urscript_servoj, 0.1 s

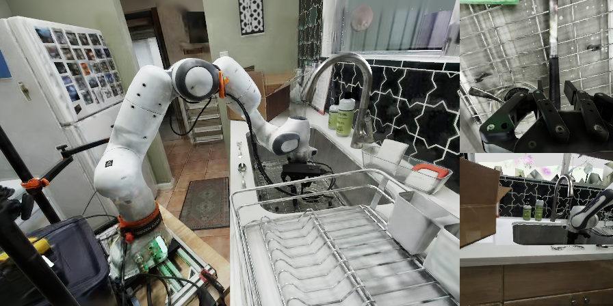R joints -26 36 2 -109 -1 146 -54, 570 -259 90, -1 0 -100, -49 87 0, 39. Camera -122 -626 682, 60 67 -44, 70 -70 -13
servoj([-0.4559, 0.6314, 0.0350, -1.9026, -0.0198, 2.5467, -0.9351])
rq_move(141)

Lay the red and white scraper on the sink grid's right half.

servoj([-0.4548, 0.5522, 0.0098, -1.9579, 0.0689, 2.5567, -0.8016])
rq_move(140)
